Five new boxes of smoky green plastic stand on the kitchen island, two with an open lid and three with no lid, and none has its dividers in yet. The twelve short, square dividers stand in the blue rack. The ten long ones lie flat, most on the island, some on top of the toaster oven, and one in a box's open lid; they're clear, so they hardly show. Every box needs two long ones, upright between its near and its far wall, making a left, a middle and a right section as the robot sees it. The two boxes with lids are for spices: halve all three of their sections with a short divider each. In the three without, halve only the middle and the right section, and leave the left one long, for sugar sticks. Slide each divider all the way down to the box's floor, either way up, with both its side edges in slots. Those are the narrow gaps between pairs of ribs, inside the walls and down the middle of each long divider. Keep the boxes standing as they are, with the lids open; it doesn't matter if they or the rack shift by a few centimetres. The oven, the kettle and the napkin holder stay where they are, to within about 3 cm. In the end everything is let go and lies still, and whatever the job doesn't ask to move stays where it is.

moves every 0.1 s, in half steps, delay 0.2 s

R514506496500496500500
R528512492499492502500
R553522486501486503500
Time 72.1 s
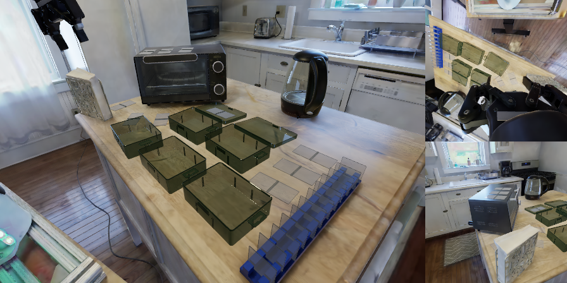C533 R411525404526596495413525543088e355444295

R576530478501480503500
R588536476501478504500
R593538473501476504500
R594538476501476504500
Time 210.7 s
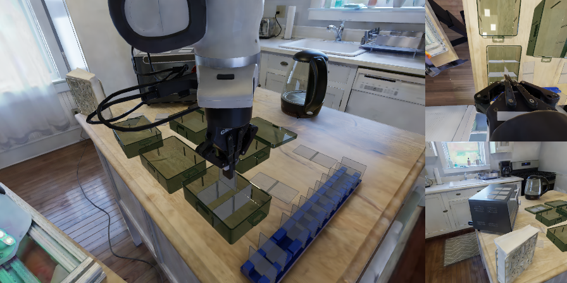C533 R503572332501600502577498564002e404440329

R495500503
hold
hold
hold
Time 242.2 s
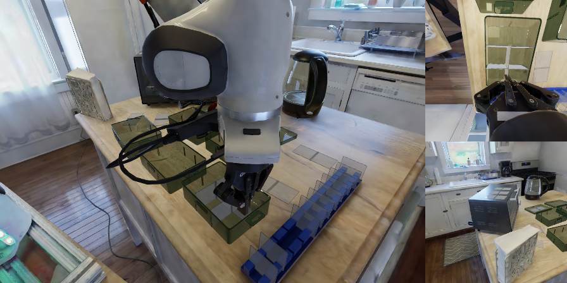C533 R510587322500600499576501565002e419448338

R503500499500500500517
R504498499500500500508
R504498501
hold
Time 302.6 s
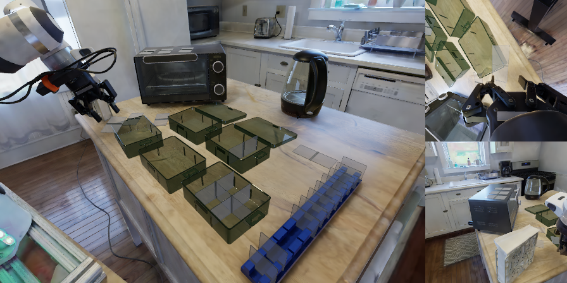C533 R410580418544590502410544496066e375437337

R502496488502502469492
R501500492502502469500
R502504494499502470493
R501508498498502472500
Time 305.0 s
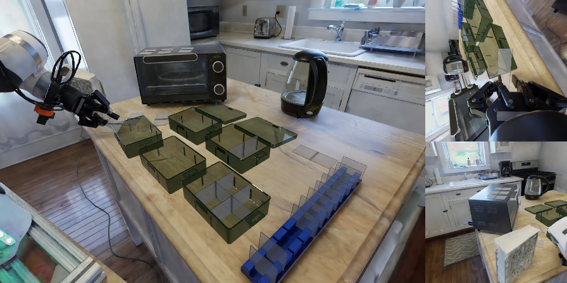C533 R415584416579561504439579497036e384442354

hold
R498498499500502500469
R498498499500502500469
R498488499500502500468
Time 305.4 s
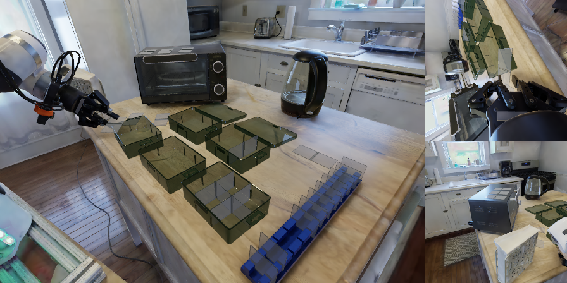C533 R415584417579561504439579497032e384442354

R497480497500502500477
R499472496499500502485
R495476490496500505490
R496484486495500509500
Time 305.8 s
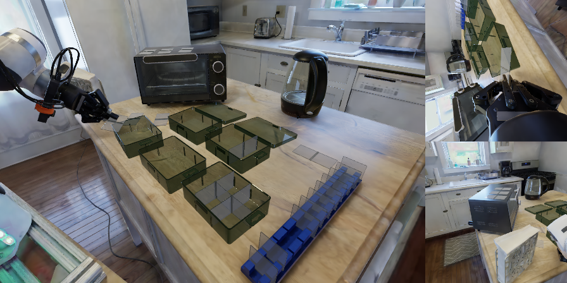C533 R417580418581558504442581499004e383442352

R503484484496500507500
R509476484496500507500
R514470483498502508500
R538464474498508514498
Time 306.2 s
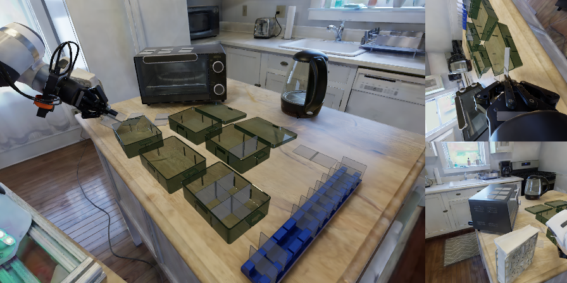C533 R417578418580560503440580498002e381440349

R561460467500514521498
R556468470501512517498
R567472467502514520498
R570482466503516522498
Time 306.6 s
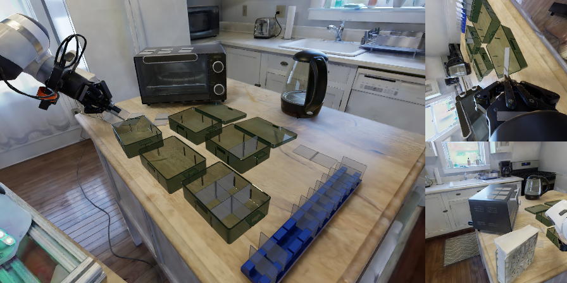C533 R423574417576565498435576502002e378439344

R575488463502520526498
R581490463504522527498
R584492466505522529498
R581492471508520528498
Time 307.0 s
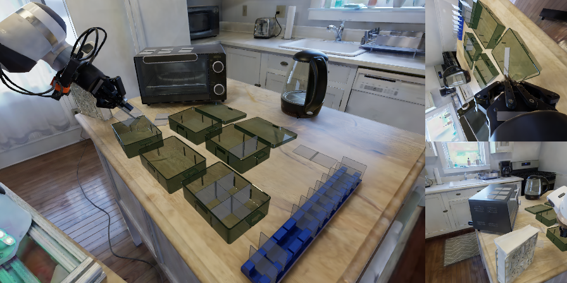C533 R435572412568572491428569510002e378437339

R583490476510520528498
R583490478510520526498
R581488482510520526498
R583490485513520525498
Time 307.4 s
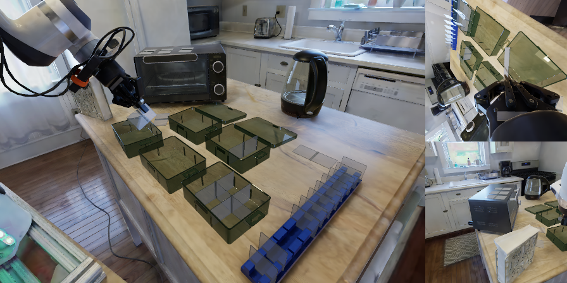C533 R449571407557581485422559522002e381437337

R584494487514522528498
R581498488515520526498
R585502490515520526498
R587504490517520526498
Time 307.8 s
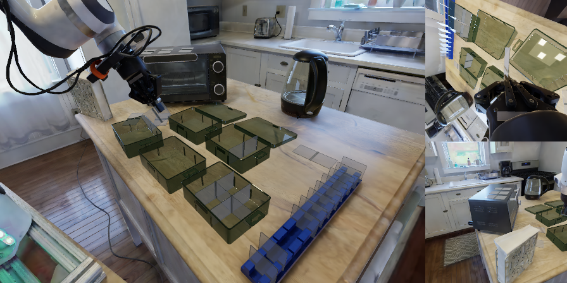C533 R461569403545588483420548535002e385437336

R587504492517520526498
R590504493517522524498
R594504495518522523498
R592504496519520521498
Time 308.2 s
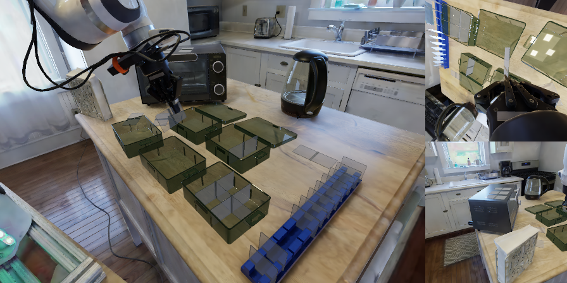C533 R475569398530594484420534550002e393439337

R595504493519520521498
R597502491520522521498
R595502491519522521498
R596502489519522521498
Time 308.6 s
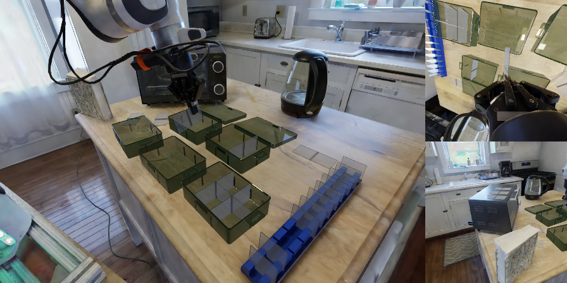C533 R487569396520597489424523560002e400440338

R593504492519520519498
R586504494520518517498
R568504497515514513498
R557506499513512513498
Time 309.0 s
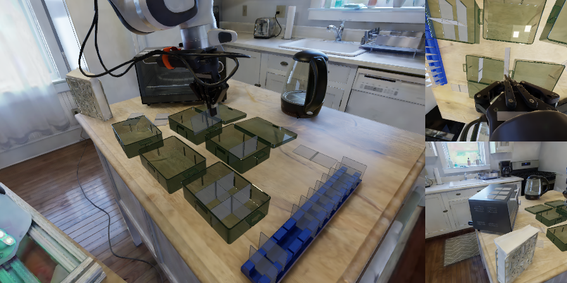C533 R500570393511599496430510571002e408444339

R548506501511510510498
R543504503511508510498
R538502500510506507498
R534500500510506507498
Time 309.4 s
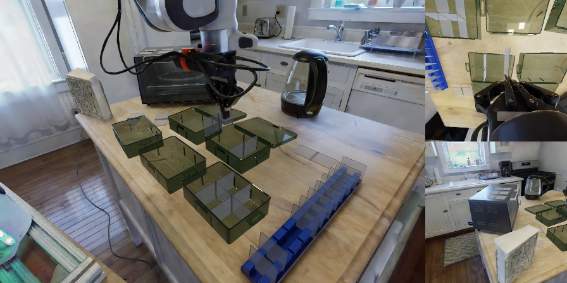C533 R507571391506600500435504576002e414446339

R529500501509504505498
R527498500509504505498
R527498500509504505498
R527498500509504505498
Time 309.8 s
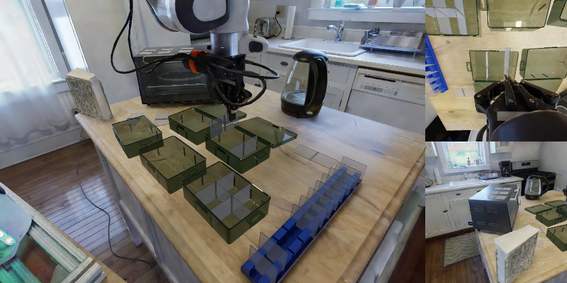C533 R511572391504600503437500578002e418448339

R521498500507502504498
R516496501505500504498
R510494503
R507492504
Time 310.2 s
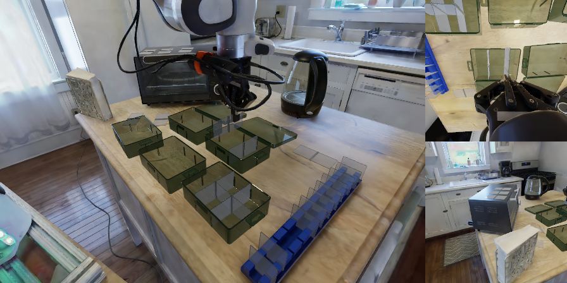C533 R513573390503600504439498579002e419449339

R507492504
R507492504
R506494502
R504496501
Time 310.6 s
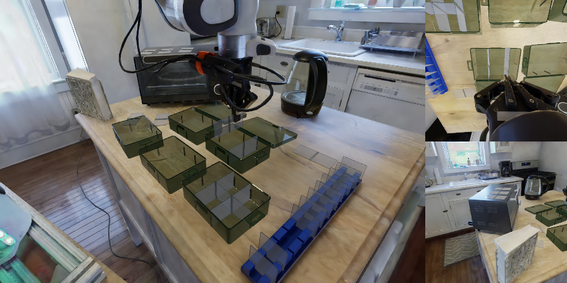C533 R513573391502600505438497579002e420450339

hold
hold
R499502504
hold
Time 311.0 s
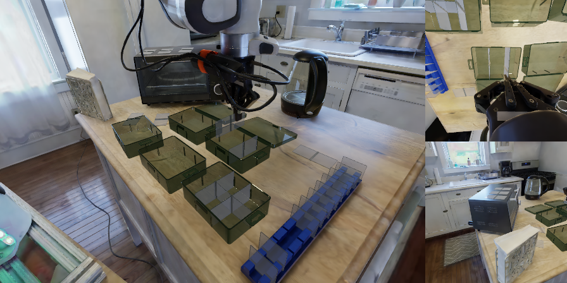C533 R514572390502600506438496579002e420450339

hold
hold
hold
hold
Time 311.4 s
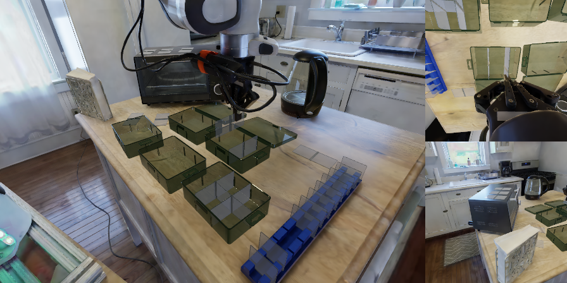C533 R514572391501600506438496579002e420450339

R502502501
R504506501500502500498
R504506501
R504506501
R504504501
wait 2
R502502501
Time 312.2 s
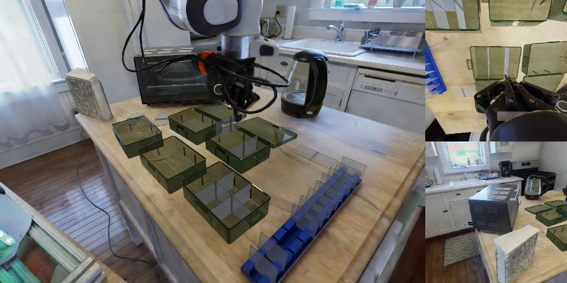C533 R514573391501600506438496579002e421450339

R500504500
R500504500
hold
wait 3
R502504501
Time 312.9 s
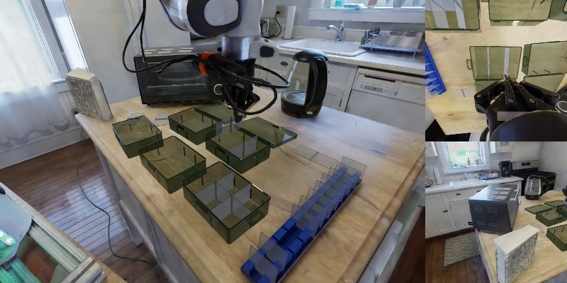C533 R514574391501600506439496579002e421451339

R502506501
R500506500
R500504500
hold
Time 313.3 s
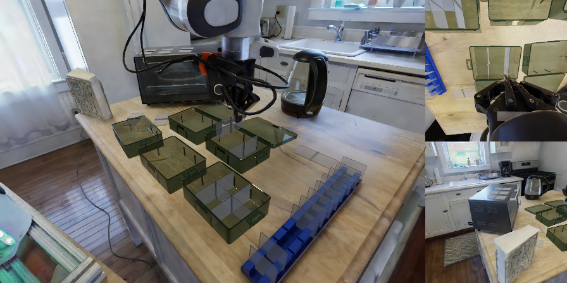C533 R514574391501600506439496579002e421451339

hold
R500504500
R500506500
R498510499
R498510499
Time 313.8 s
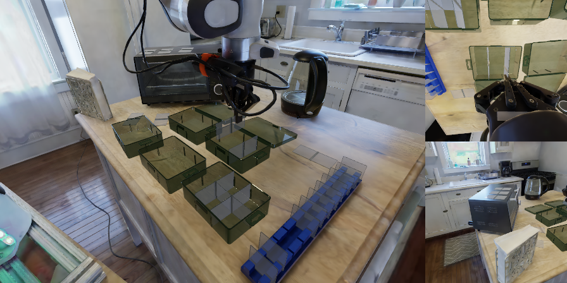C533 R515574391501600506439496579002e422451339

R499512497
R497512497
R497514497
R497514497
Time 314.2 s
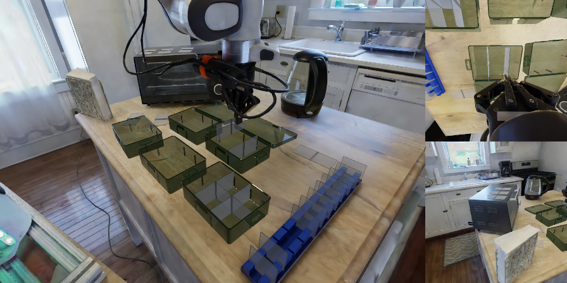C533 R515576391501600507439495579002e422451340

R497510497
R495506496
R497504495
R497502495
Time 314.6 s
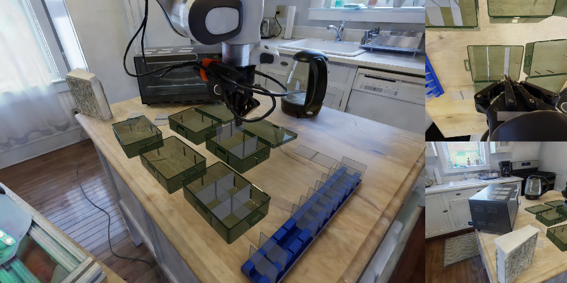C533 R515577391501600507439495579002e423452340

R497502495
R497502495
R497500495
R497500497
R497498497
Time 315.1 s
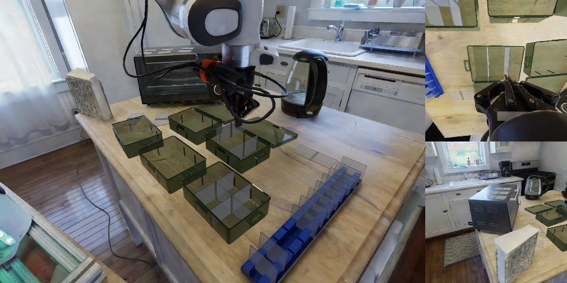C533 R515578391501600507439495579002e423452340

R499496497
R499496497
R499496497
R499496497
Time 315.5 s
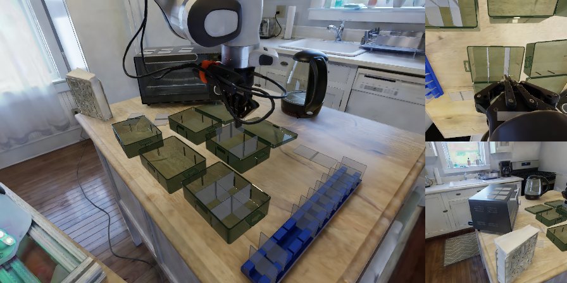C533 R514578391501600507439496579002e423452340

R501498498500502500498
R500502500
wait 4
R500504500
R500506500
R500506500
R502504501
hold
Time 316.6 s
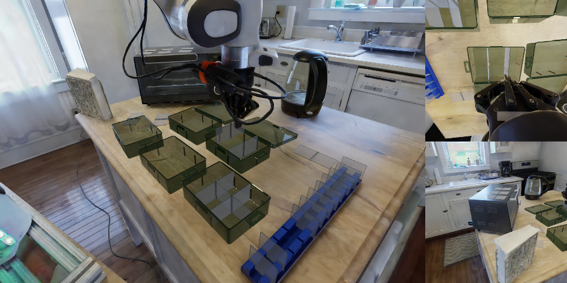C533 R514578391501600506440496580002e423452340

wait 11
R501502503
R501504503
R501504503
hold
hold
hold
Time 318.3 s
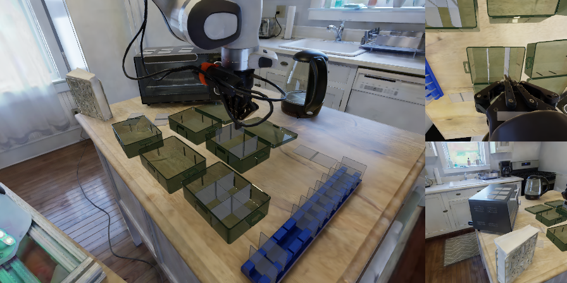C533 R514579391501600506440496580002e424452340

R502500501
R502502501
R502504501
R500506500
R500506500
R500506500
R500506500
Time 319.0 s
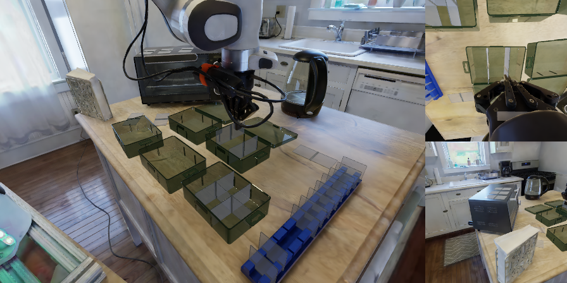C533 R514580391501600507440496580002e424453340

R500506500
R501504498
R501504498
hold
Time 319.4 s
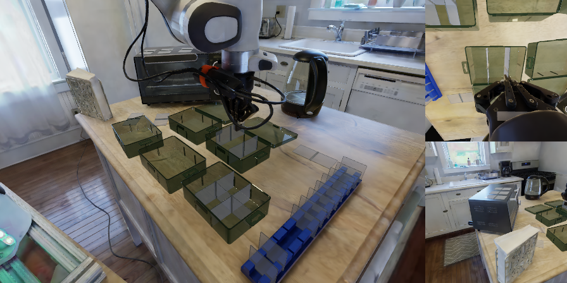C533 R514581391501600507440495580002e424453340

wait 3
R500504500
R500508500
R500514500
R500518500
R501520498
R501520498
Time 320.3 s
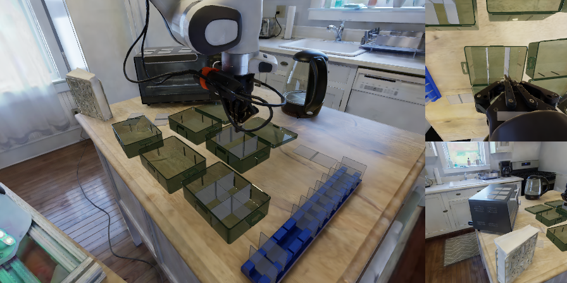C533 R515582391501600507440495580002e425454341

R501518498
R500516500
R500510500
R500508500
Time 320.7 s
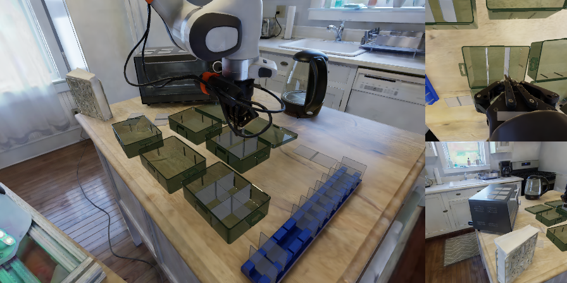C533 R515585391501600507440495580002e426455341

R501504498499500497520
R501502498499500497520
R499500497498500499517
R497500497498500499508
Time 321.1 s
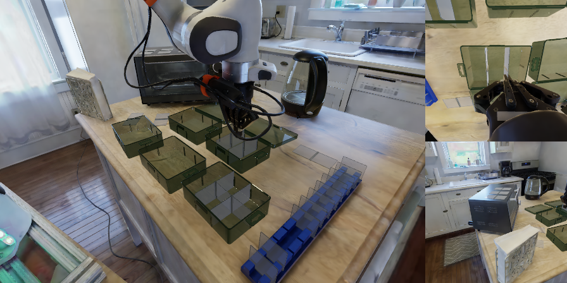C533 R515586391502600507440495580013e427455341

R497500497
R497500497
R497500497
R497500497
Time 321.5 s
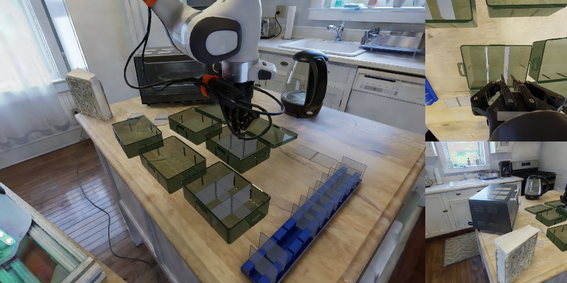C533 R515586391502600506440496580022e427455342

R496500499
R496500499
R496500499
R496488499
R496474499
R499446496500502500500
R501418492
R508414475499516502500
R515420459499526504500
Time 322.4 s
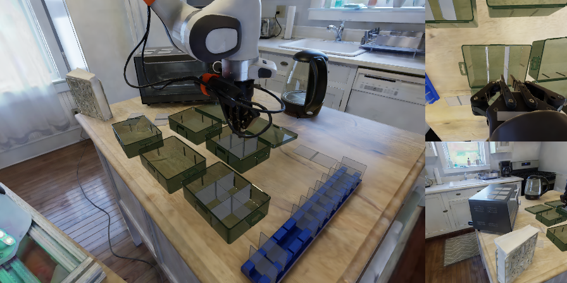C533 R516583391503600506440497580022e425454341

R527446442499538504500
R534468433501546504500
R539486431500552506500
R541494431502554507500
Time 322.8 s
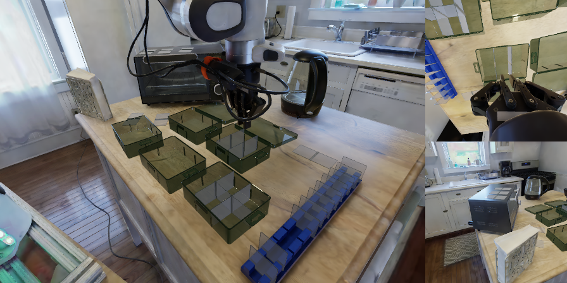C533 R520574383505600504454499589022e422451339

R542496434504554508500
R546498437504554508500
R549500438504554508500
R551502439504556508500
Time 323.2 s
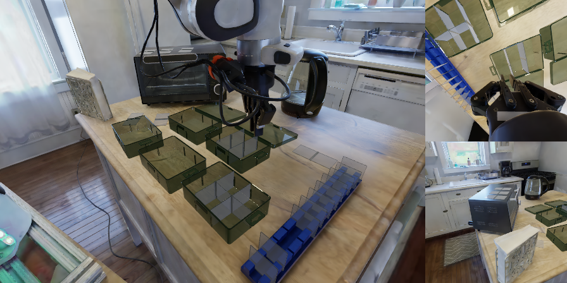C533 R526573371506600501480500598022e423451337

R553504439504556508500
R553504439506556508500
R553504439506554508500
R555504440506554508500
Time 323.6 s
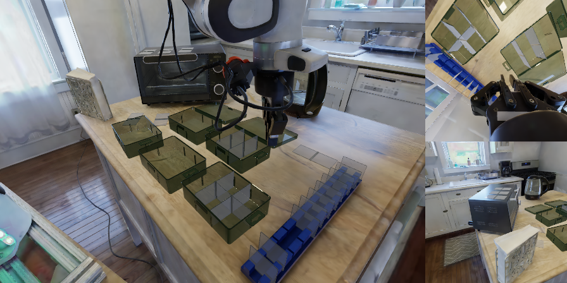C533 R533573359506600499508501600022e426453336

R555504440506554508500
R557504441506556506500
R557506441506556506500
R555506440506554506500
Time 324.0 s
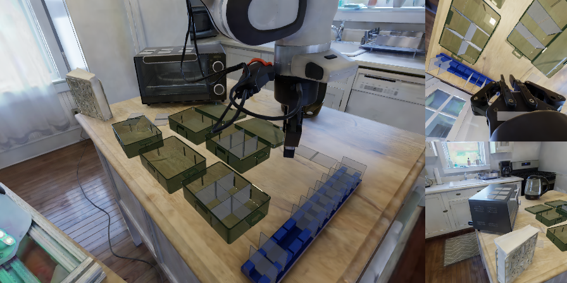C533 R540573347504600498536501593022e430456335

R541506463506538506500
R540506469506534506500
R535504476508532507500
R535504476508532507500
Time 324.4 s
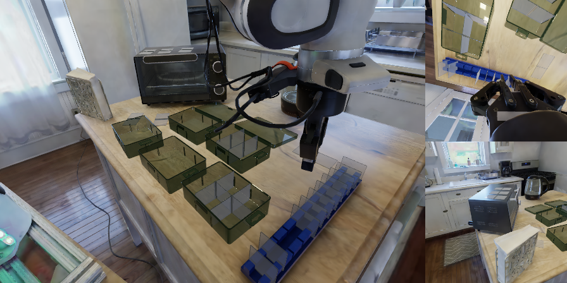C533 R546574337504600496556501583022e434460334

R530504480508524507500
R526504483506522506500
R523506488506518506500
R521506494507516504500
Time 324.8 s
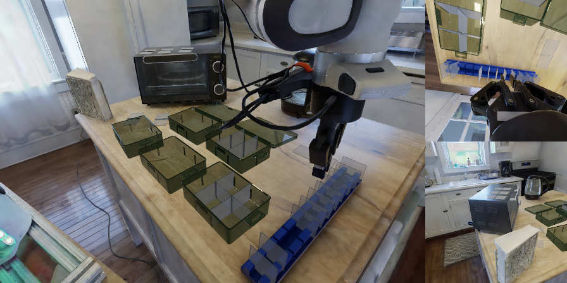C533 R550574332502600496567501574022e437462333

R520506496509514505500
R518506495509514505500
R517504493509514505500
R517504493509514505500
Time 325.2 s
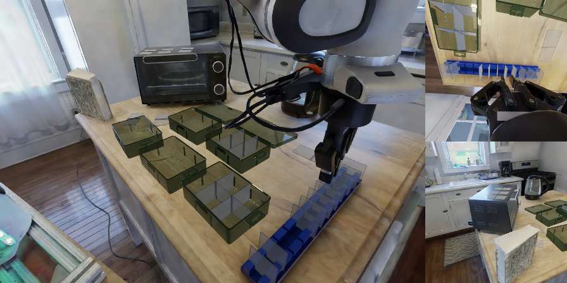C533 R552575330502600496572501569022e439464333

R513504498507510504500
R510504503507506504500
R508504509507504504500
R505502510509502505500
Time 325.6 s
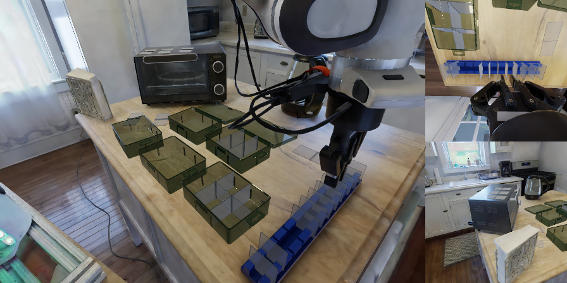C533 R553575328502600496576501566022e440466333

R505502510509502505500
R505502510509502505500
R506502508507500504500
R504502506
